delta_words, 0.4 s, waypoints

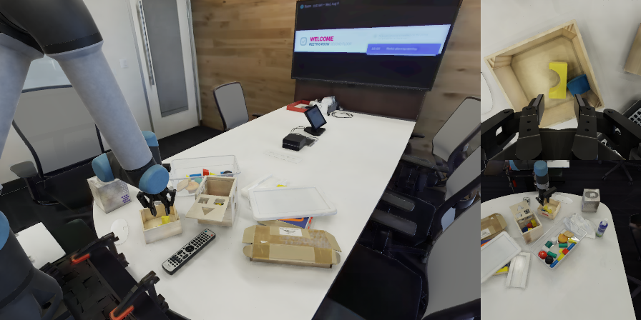R -298 555 680, 1 100 1, 100 -1 8, 38. Camera 651, 0 46 89, 100 1 0

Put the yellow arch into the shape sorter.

R left 3 down 54 near 2 tipnear 1 cw 3 close 1
